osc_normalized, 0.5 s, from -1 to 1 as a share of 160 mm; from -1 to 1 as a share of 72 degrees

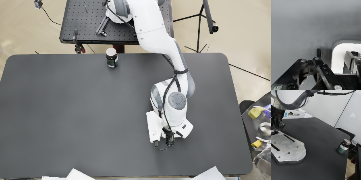R 742 239 21, 14 1 -99, -98 -10 -15, 45. Camera 1031 79 1109, -45 0 -89, 0 100 0

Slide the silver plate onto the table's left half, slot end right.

[-0.022, -0.293, 0.002, 0.002, 0.028, -0.138, -0.02]
